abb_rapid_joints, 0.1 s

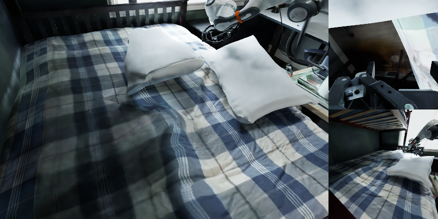R joints -49 62 -24 -59 -17 109 57, 214 -726 200, -59 -16 -79, 76 -43 -49, 83. Camera 1167 383 749, -30 -68 -67, -92 39 1
MoveAbsJ [-49.2,62.1,-23.8,-58.5,-17.4,109.4,56.6], vmax, fine, tool0;
g_MoveTo 83.2;

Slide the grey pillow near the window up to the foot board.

MoveAbsJ [-49.6,65.6,-23.7,-58.0,-16.9,112.6,58.8], vmax, fine, tool0;
g_MoveTo 83.5;
